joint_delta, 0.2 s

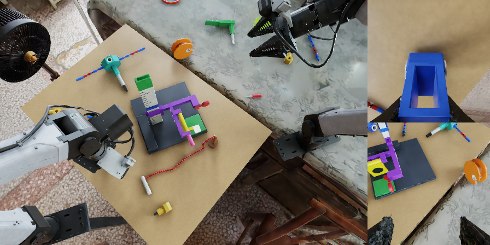R joints 0 68 64 -63 -48 -60, 243 -270 240, 26 75 -61, 94 -33 0, 60. L joints -63 90 57 -62 -15 74, 149 207 67, 19 18 -96, -67 75 1, 30. Camera -83 15 709, 36 -10 -93, -32 -95 -2

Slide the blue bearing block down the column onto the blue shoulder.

R500500500500500500501 L502469561412522493496
